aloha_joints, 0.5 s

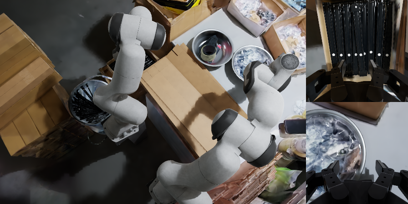R joints 7 35 3 -94 -8 148 -31, 756 -97 138, 33 1 -94, 2 -100 0, 70. L joints 24 36 21 -137 -55 165 53, 255 589 -86, -1 0 -100, -4 -100 0, 46. Camera -32 -59 1249, 16 21 -96, 79 -62 0
[0.426, 0.633, 0.370, -2.389, -0.953, 2.882, 0.926, 0.54, 0.125, 0.618, 0.049, -1.634, -0.139, 2.583, -0.541, 0.82]

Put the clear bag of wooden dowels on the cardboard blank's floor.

[0.426, 0.633, 0.370, -2.389, -0.953, 2.882, 0.926, 0.54, 0.136, 0.836, 0.034, -1.454, -0.146, 2.626, -0.530, 0.82]
